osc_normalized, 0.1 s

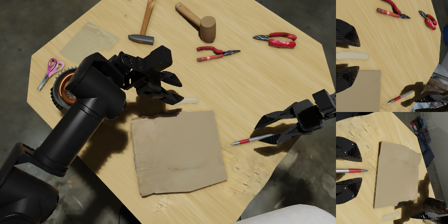R 383 -216 89, -20 75 -63, 97 26 0, 32. L 517 25 88, 10 -69 -71, -99 -14 0, 39. Camera 172 57 845, 34 1 -94, 2 -100 0

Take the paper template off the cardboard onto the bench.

[0.000, 0.000, 0.000, 0.000, 0.000, 0.000, 0.31, 0.001, 0.000, -0.003, 0.000, 0.000, 0.000, 0.13]
